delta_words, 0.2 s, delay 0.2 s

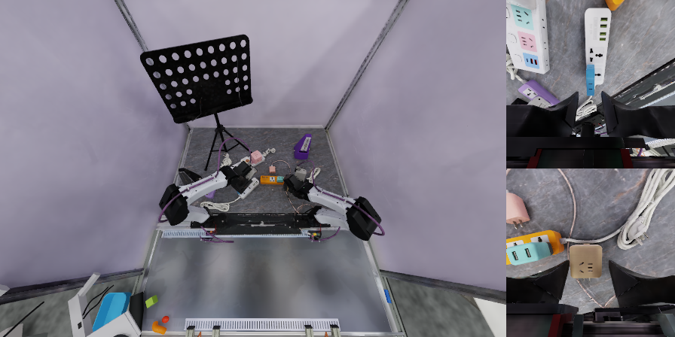R 251 899 358, 17 76 63, 97 -1 -25, 85. L -84 837 327, 19 95 24, 73 3 -68, 45. Camera 941, -1 88 48, 100 1 0

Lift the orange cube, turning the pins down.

R left 5 down 6 away 5 ccw 1 tipleft 2 open 1 L right 6 up 23 away 5 tipaway 1 tipright 2 open 1
